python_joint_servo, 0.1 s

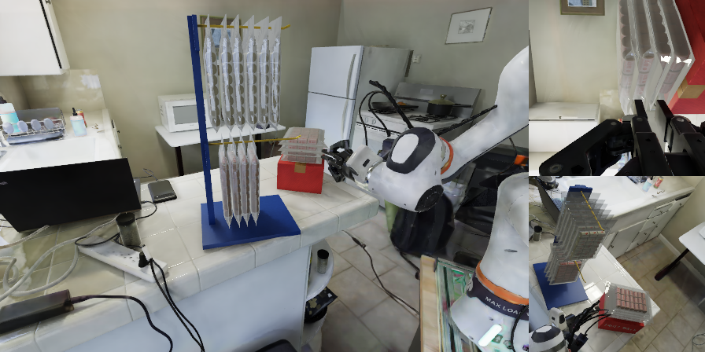R joints 5 -28 -4 -166 -136 124 61, 484 -109 186, 83 -55 -5, -3 4 -100, 16. Camera 264 652 466, 46 -78 -42, -86 -51 0
arm.servo_j([0.087, -0.497, -0.077, -2.903, -2.381, 2.173, 1.063])
arm.gripper.move(0.016)

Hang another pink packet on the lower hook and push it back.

arm.servo_j([0.073, -0.428, -0.082, -2.851, -2.451, 2.142, 1.101])
